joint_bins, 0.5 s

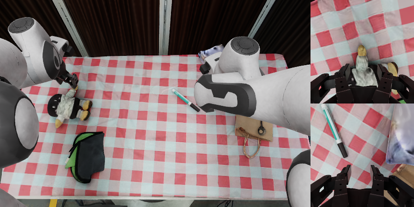R joints -15 9 20 -142 -5 150 -66, 479 -202 98, 1 1 -100, 50 -86 0, 38. L joints -3 17 16 -130 -9 146 -8, 521 378 92, -1 -1 -100, -29 -96 1, 54. Camera 109 -7 895, 39 3 -92, 5 -100 -1

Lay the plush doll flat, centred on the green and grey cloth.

147 148 133 153 115 120 130 113 131 138 126 130 122 136 130 162
